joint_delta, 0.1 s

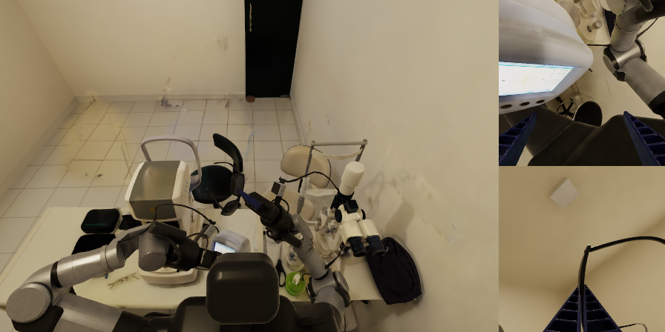R joints -41 -30 14 -116 0 -33 31, 332 -21 605, 4 54 84, 76 53 -37, 5. L joints 48 120 92 -141 145 46 45, 198 20 364, 6 -72 -69, -30 -67 68, 102. Camera -102 -40 1178, 68 -1 -73, -3 -100 -1

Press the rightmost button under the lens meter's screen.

R500500500500500500500495 L498507501499496496495501
